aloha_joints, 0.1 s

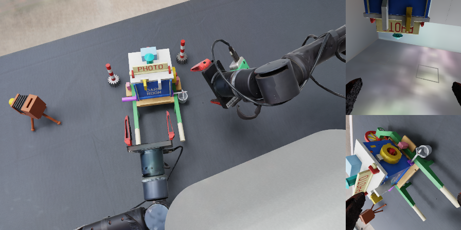R joints 38 138 -41 138 82 -12, 438 -126 229, 57 22 -79, -74 -28 -61, 94. L joints 11 154 -54 -27 -80 -85, 419 40 214, 95 -26 18, 27 96 -3, 94. Camera 169 79 783, 37 -16 -91, -40 -92 0
[0.194, 2.688, -0.938, -0.472, -1.399, -1.491, 0.99, 0.667, 2.411, -0.715, 2.412, 1.436, -0.201, 0.99]

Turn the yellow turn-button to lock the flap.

[0.197, 2.685, -0.932, -0.471, -1.400, -1.488, 1.00, 0.672, 2.405, -0.708, 2.416, 1.436, -0.200, 1.00]
